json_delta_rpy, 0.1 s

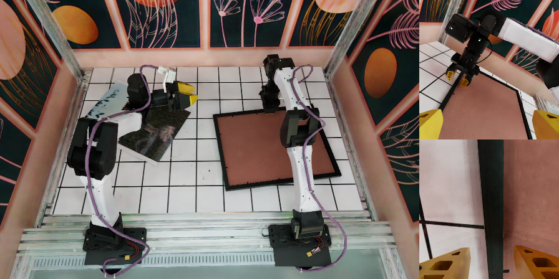R 515 -255 33, 4 1 -100, -99 -10 -4, 34. L 433 43 229, 17 -99 0, -86 -15 48, 70. Camera -165 1 948, 50 -1 -87, -2 -100 0

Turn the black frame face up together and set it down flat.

{"right": {"position": {"x": 0.6, "y": 0.4, "z": -1.8}, "grip": 0.37}, "left": {"grip": 0.75}}
